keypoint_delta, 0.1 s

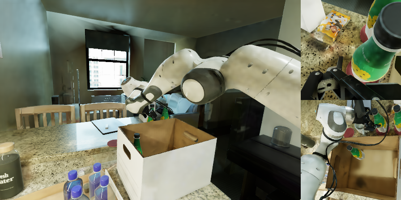R 14 316 952, 42 76 49, 75 1 -66, 83. Camera 549, 1 19 98, 100 -4 0

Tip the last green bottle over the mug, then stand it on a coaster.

R487469475503504493494504497
